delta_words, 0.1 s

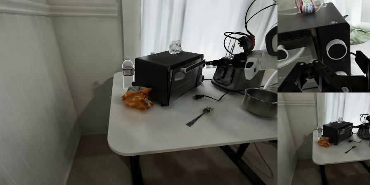R 390 200 730, -66 27 71, 75 14 65, 59. Camera 366, 0 46 89, 100 -1 0

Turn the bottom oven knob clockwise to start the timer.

R right 7 down 17 near 24 tipaway 4 ccw 4 tipright 14 open 1
